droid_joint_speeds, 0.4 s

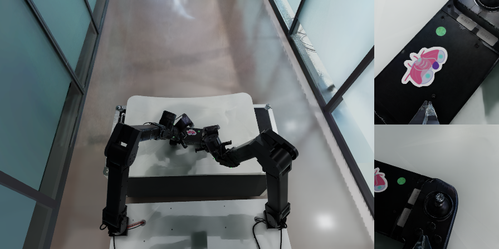R joints 38 113 43 27 21 19, 376 -87 56, 75 13 -64, 18 -98 0, 0. L joints -26 123 73 -6 18 29, 417 33 41, 30 -53 -79, -86 -50 0, 0. Camera -158 35 1041, 54 -1 -84, -4 -100 -1

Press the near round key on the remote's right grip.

[0.00, 0.05, -0.02, -0.17, -0.05, -0.01, 1.00, 0.00, 0.00, 0.00, -0.02, -0.01, 0.01, 1.00]
